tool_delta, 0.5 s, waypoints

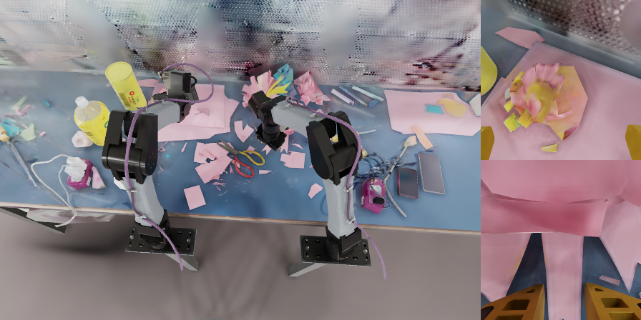R 121 862 518, 11 99 13, 78 -1 -63, 24. L -231 770 665, -32 59 74, 92 -1 40, 92. Camera 876, 1 89 46, 100 -1 0

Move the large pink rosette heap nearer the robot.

R494515455498500501497 L409508424526448492462
